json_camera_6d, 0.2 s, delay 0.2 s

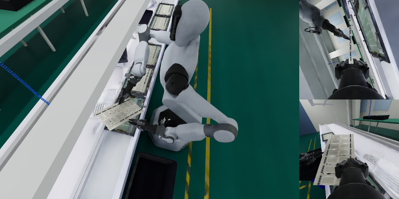R -230 30 1066, -54 83 15, -72 -55 43, 7. L -136 150 968, -95 -30 5, -20 75 63, 22. Camera 1052, 0 -54 -84
{"right": {"position": [-0.230, 0.030, 1.066], "rotation": [-0.435, -0.120, -0.892, -0.722, -0.545, 0.425], "gripper": 0.007}, "left": {"position": [-0.136, 0.150, 0.968], "rotation": [0.226, -0.587, 0.777, -0.201, 0.753, 0.627], "gripper": 0.022}}

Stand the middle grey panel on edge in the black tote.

{"right": {"position": [-0.230, 0.030, 1.067], "rotation": [-0.435, -0.120, -0.893, -0.722, -0.546, 0.425], "gripper": 0.000}, "left": {"position": [-0.145, 0.143, 0.974], "rotation": [0.232, -0.590, 0.773, -0.211, 0.746, 0.632], "gripper": 0.021}}
